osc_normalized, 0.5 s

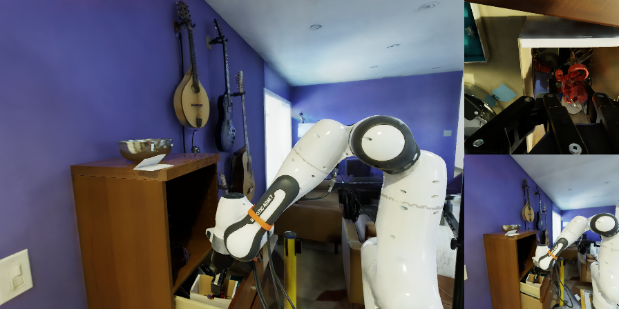R 482 -1 168, 20 4 -98, -21 98 0, 27. Camera 117 612 715, 42 -90 -12, -91 -42 -4

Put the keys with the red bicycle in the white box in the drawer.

[0.000, 0.002, -0.001, 0.000, 0.000, 0.000, 0.08]
